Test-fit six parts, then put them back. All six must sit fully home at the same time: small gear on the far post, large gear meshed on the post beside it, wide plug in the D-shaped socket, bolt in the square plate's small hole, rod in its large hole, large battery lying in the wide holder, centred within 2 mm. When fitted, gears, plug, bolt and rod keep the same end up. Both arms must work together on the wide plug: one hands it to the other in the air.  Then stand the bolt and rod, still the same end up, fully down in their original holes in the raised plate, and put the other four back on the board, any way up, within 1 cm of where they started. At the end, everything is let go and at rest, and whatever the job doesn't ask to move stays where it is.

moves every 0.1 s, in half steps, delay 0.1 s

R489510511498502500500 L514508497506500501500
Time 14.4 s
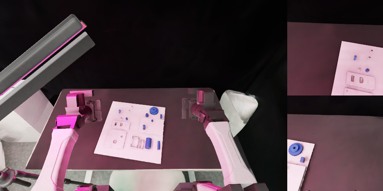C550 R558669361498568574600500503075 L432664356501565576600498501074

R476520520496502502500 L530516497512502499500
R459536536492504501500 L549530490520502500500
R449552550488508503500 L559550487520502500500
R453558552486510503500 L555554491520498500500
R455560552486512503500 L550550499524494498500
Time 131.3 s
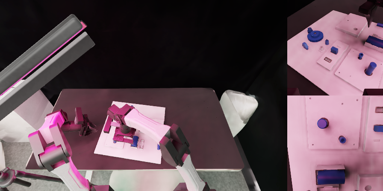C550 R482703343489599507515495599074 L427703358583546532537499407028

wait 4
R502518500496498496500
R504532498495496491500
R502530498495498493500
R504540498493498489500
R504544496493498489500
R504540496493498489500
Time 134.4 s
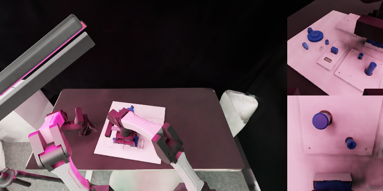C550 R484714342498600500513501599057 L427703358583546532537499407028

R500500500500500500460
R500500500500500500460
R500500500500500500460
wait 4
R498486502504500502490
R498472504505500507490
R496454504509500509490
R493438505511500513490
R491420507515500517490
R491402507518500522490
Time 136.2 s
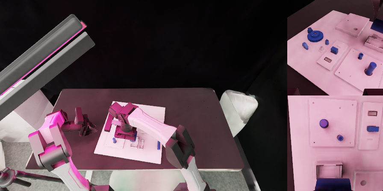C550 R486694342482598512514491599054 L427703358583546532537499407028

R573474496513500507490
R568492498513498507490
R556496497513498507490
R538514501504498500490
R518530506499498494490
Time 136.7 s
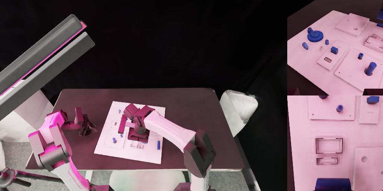C550 R501697340484598512515490598054 L427703358583546532537499407028

R505526507496498496490
R506544501491498489490
R506552497489498487490
R506548497491498489490
R504540496491500489490
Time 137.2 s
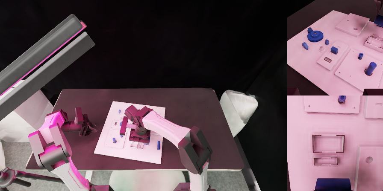C550 R502705341490599506514495599054 L427703358583546532537499407028

R504532496495500491490
R504524496495500493490
R502518496
R502516498498500496490
R502516498496500496490
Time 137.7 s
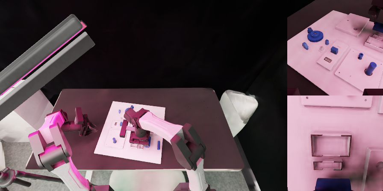C550 R502710340494600502513499599054 L427703358583546532537499407028

R504514496
R502510496
R502504498
R504506498500500498490
R504510498
R504508496
R504508496
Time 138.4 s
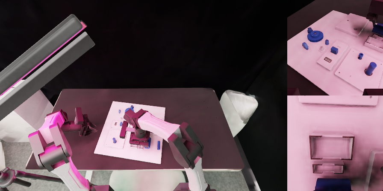C550 R503713340496600500513500599054 L427703358583546532537499407028

R504504496
R504504498
R504504498
R504504498
R502502496
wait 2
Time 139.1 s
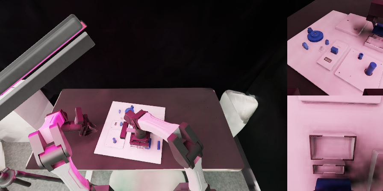C550 R503714339497600500513501599054 L427703358583546532537499407028

hold
hold
R500498500500500498520
R500498500500500498520
R500498500500500500519
hold
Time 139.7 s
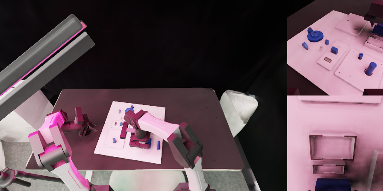C550 R503714339497600500513501599074 L427703358583546532537499407028

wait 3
R498480502504500504500
R496462504509500509500
R493428505517500516500
R491396507524500524500
R486380517529502531500
R484386525531504531500
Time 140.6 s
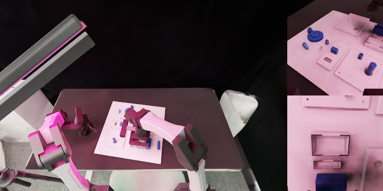C550 R502703341488599508514493599074 L427703358583546532537499407028

R476420542525512532500
R464446561523520536500
R454460584522528540500
R443462595522532546500
R447466574519524538500
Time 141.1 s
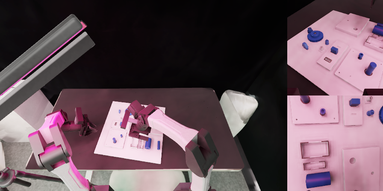C550 R499695350475594523526484595074 L427703358583546532537499407028

R443474575517524538500
R441484577515524539500
R450488564509520533500
R449484574513522535500
R444478583515526539500
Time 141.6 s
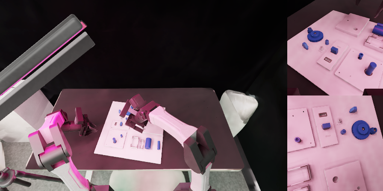C550 R492695361464587534541482590074 L427703358583546532537499407028

R452476568513520533500
R449476576515522537500
R446474582515524539500
R454476570513520533500
R451476578515522535495
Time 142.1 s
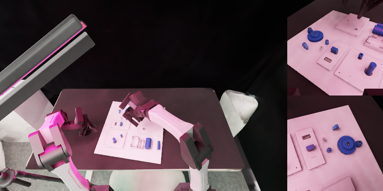C550 R485694373456577546555483582074 L427703358583546532537499407028

R450474584517526540495
R458472570515520533500
R457472580515524535500
R454468588517526538500
R461470575515522533500
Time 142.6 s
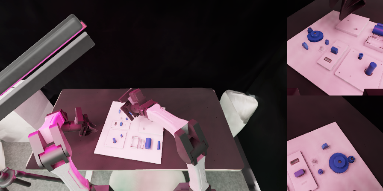C550 R478694384450567555567489574068 L427703358583546532537499407028

R463476577517524536500
R465478579517528538500
R464496583515528533495
R469514580509528529495
R480536562503522516500
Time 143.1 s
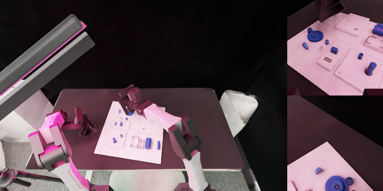C550 R472696394447555564575496565064 L427703358583546532537499407028

R490544547499516508500
R497528534500512504500
R500524526498508504500
R502518524500508502500
R500508524502506504500
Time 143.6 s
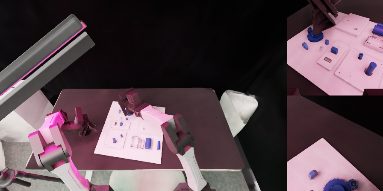C550 R470708397450558565579499561063 L427703358583546532537499407028

R502512522500506502500
R502514520500506502500
R502510520500506502500
R502510518500506502500
R502508518500506502500
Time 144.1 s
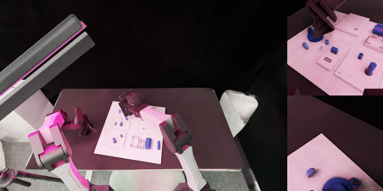C550 R470712397451560564579499561063 L427703358583546532537499407028

R502506518500506502500
R502506518502506502500
R504504518502506502500
R505506516500506502500
R505508516500506502500
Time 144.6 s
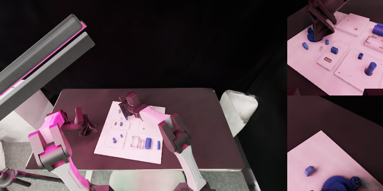C550 R470714397452561563579499561063 L427703358583546532537499407028

R504506518502506502500
R504502518502506504500
R504496518502506504500
R502496518502506504500
R502496518502506504500
R502496518502506504500
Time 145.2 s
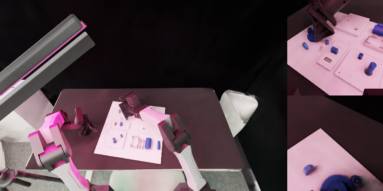C550 R470715398452562563579499561063 L427703358583546532537499407028

R503494516504506502500
R501494512
R499494508
R498496504
hold
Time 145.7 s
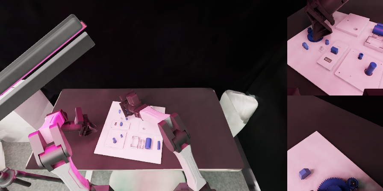C550 R470715400453560565581500559063 L427703358583546532537499407028

hold
hold
hold
R498502498498498500460
R498500498498498500460
R498502498498498500460
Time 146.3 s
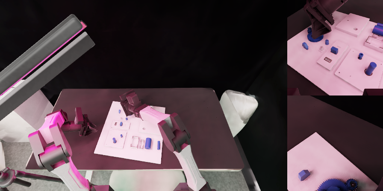C550 R471715400454560566581499558031 L427703358583546532537499407028

R498502496498498500470
R499502494498498500471
R499502494498498500471
R498502496498498500471
R498502496
R500502496
R500502496
R500502496
R500502496
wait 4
R500486498502500502490
R498472500504500502490
R498456502506500505490
R496438502509500507490
R496420504511500509490
R496400504515500511490
R497368506521500516490
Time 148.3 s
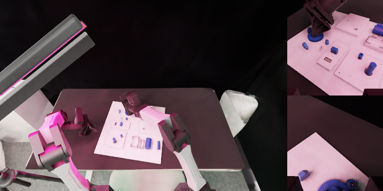C550 R471714400454560565581499558029 L427703358583546532537499407028

R499340506526500518490
R530352507525504516490
R560378507523512514490
R572418508515514509490
R587452514511518507490
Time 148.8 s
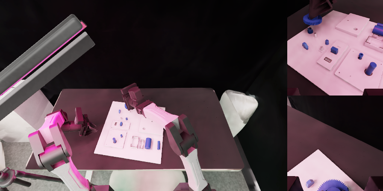C550 R475695400451551571582500557029 L427703358583546532537499407028

R593466514512520505490
R598466509512520505490
R567452510513514507490
R565438516519514510490
R571436516521516510490
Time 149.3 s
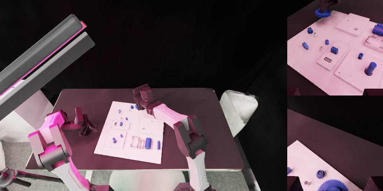C550 R491698401459553574587500548029 L427703358583546532537499407028

R587442512519518510490
R597454515517522508490
R597466515517522508490
R577470513516520505490
R552496507508512503490
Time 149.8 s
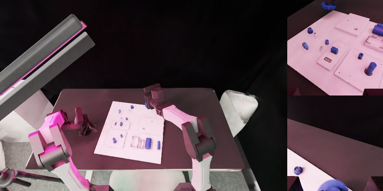C550 R509699402468552579592500538029 L427703358583546532537499407028

R532512507502506500490
R518506506
R514526503500502500490
R510544501496502498490
R508554501494502497490
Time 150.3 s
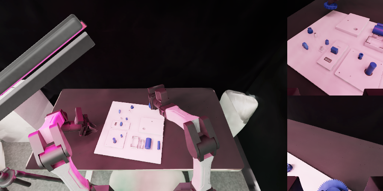C550 R512701403469553579593500536029 L427703358583546532537499407028

R510558499492502495490
R510548499494502497490
R508534499
R508526499498502498490
R508524501
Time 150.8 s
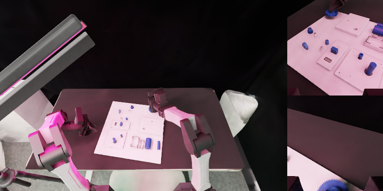C550 R512709402471558576593500536029 L427703358583546532537499407028

R510526501498502498490
R508522501
R508518501
R508514501
R508514501
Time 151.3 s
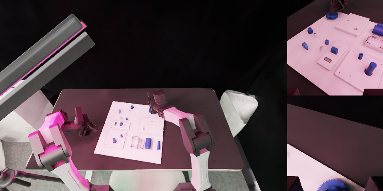C550 R512712402471560575593500536029 L427703358583546532537499407028

R510518501500502500490
R508518501
R508514501
R508510501
R508506501
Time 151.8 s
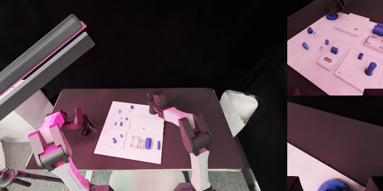C550 R512714402471561574593500536029 L427703358583546532537499407028

R508506503
R508506503
R508506501
R506506501
R504504500
hold
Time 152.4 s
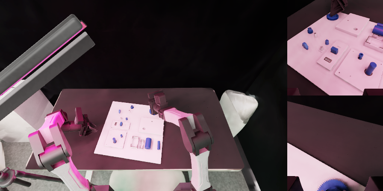C550 R513715402472560575593500536029 L427703358583546532537499407028

hold
hold
hold
hold
R500500500500500498521
R500500500500500498521
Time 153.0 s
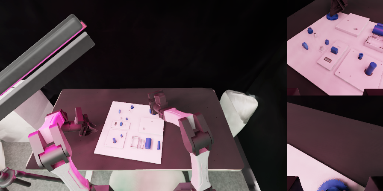C550 R513715402471560575593500536030 L427703358583546532537499407028

R500500500500500498520
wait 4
R498480502504500502500
R498462502508500503500
R491428505516500505500
R485396509521500508500
R459386514523496510500
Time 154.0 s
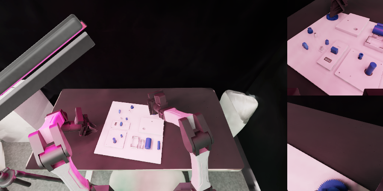C550 R513713402471559575593500536050 L427703358583546532537499407028

R434386518525490510500
R424402521521488508500
R406418522519486508500
R402436521515486507500
R400462519510486505500
